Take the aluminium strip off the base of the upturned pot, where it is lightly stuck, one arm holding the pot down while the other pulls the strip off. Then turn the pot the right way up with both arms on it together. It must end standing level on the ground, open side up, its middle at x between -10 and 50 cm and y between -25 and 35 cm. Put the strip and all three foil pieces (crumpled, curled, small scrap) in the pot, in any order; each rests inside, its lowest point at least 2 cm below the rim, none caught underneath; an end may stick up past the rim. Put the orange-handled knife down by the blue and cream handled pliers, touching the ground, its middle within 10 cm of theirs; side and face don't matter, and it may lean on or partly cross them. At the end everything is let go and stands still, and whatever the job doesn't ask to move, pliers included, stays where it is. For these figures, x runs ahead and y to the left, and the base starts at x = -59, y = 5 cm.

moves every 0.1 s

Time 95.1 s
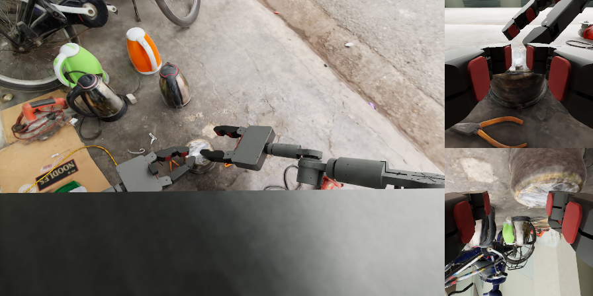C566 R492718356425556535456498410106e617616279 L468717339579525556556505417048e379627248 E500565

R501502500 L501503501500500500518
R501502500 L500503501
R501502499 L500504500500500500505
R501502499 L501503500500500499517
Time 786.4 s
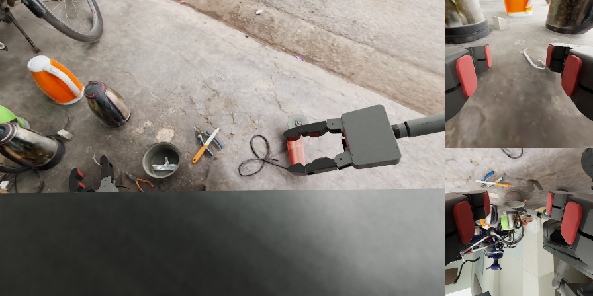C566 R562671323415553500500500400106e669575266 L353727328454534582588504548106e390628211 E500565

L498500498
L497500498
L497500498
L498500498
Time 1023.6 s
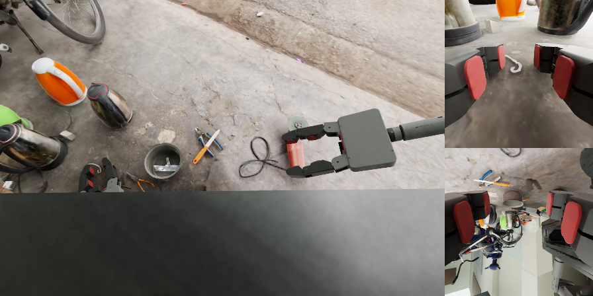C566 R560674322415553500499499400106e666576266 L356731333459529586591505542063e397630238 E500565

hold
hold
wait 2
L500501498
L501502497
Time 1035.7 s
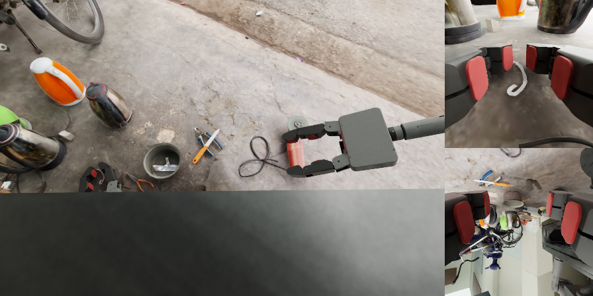C566 R560672322415553500499499400106e666575266 L357730330459529586591505542023e395631240 E500565

hold
hold
hold
L500500501500500500515
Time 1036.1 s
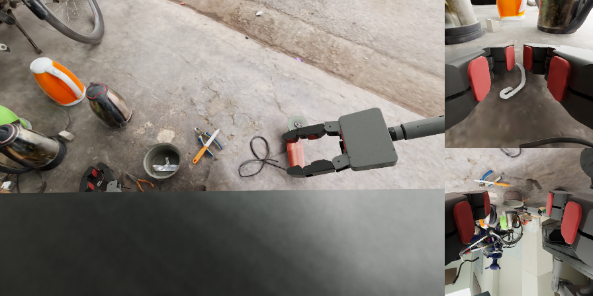C566 R560672322415553500499499400106e666575266 L357730330459528586591505542023e395631240 E500565

L500501500500500500510
L500500500
L500500500500500500505
L500500500500500500517
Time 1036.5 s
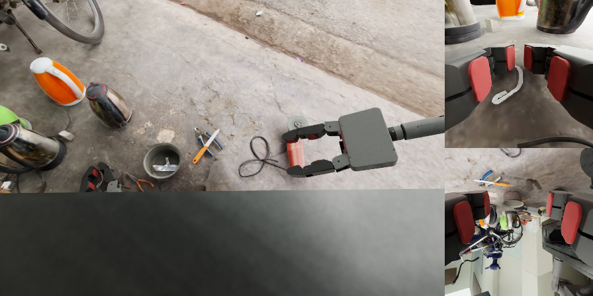C566 R560672322415553500499499400106e666575266 L357730330459528586591505542024e395631240 E500565

hold
hold
L500500500500500500506
L500501500500500500514
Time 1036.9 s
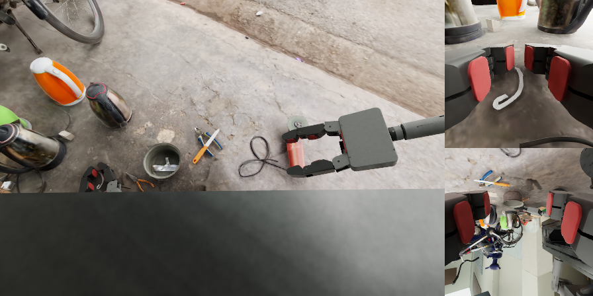C566 R560672322415553500499499400106e666575266 L357730330458529586591505542024e395631239 E500565

hold
hold
L500500500500500500511
hold
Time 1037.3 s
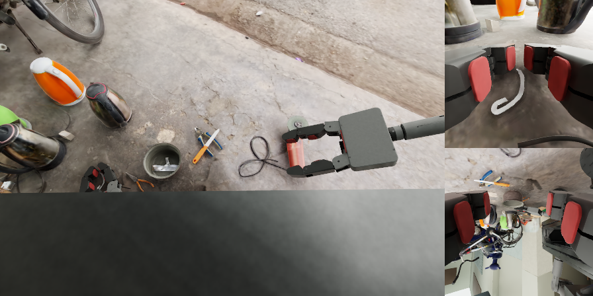C566 R560672322415553500499499400106e666575266 L357730330459529587591504542022e395631239 E500565

hold
L500501500500500500511
hold
hold
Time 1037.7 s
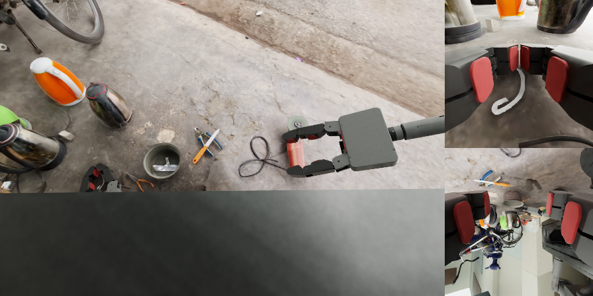C566 R560672322415553500499499400106e666575266 L357730330459529586591505542018e395631239 E500565

L500501500500500500509
hold
hold
L500500500500500500510
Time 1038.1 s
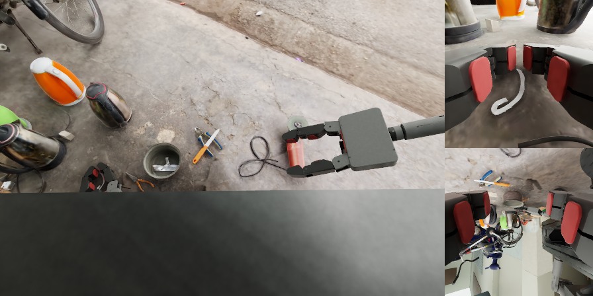C566 R560672322415553500499499400106e666575266 L357730330459529586591505542016e396631240 E500565

hold
L500501500500500500517
hold
hold
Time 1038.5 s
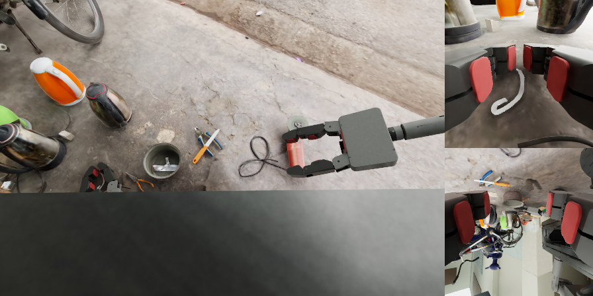C566 R560672322415553500499499400106e666575266 L357730330459528587591505542022e395631239 E500565

hold
hold
L500491500499500500540
L500482500499500501540
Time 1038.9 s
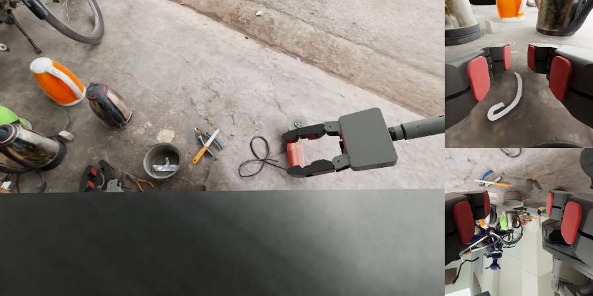C566 R560672322415553500499499400106e666575266 L357728331458528586591504542051e390630237 E500565

Re496495504 L497488495498500501540e480488487
Re496495504 L497497496499500500540e509492497
R500498501 L501498500500500499533
L501499501501500500515
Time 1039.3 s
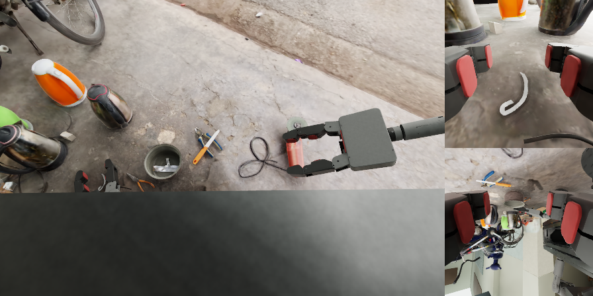C566 R563675323415553500500500400106e669577267 L359730325457530585590506544106e389631230 E500565

R500503499 Le505500501
R500503499
hold
hold
